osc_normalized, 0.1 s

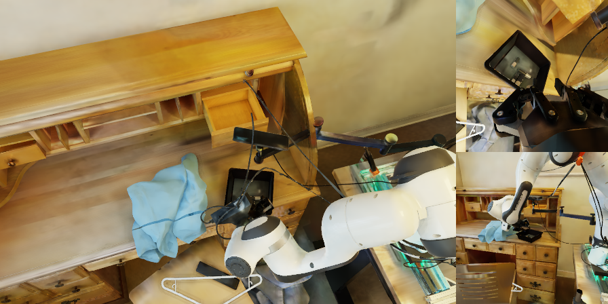R 489 -196 296, -42 -69 -59, -79 -4 61, 42. Camera 722 260 1411, -14 -51 -85, -96 27 0

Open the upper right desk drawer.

[-0.111, 0.087, -0.074, -0.006, -0.082, 0.003, -0.74]
